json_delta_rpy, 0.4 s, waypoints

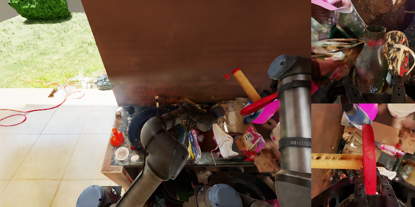R 389 -580 453, 25 -2 -97, -91 -34 -23, 23. L 527 -300 7, 31 31 -90, 65 62 44, 61. Camera -42 -2 911, 66 1 -75, 0 -100 -1

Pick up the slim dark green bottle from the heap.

{"right": {"position": {"x": -0.3, "y": -0.3, "z": 0.1}, "grip": 0.00}, "left": {"position": {"x": -2.9, "y": 0.0, "z": 17.0}, "rotation": {"roll": -0.3, "pitch": 0.2, "yaw": 0.2}, "grip": 0.24}}
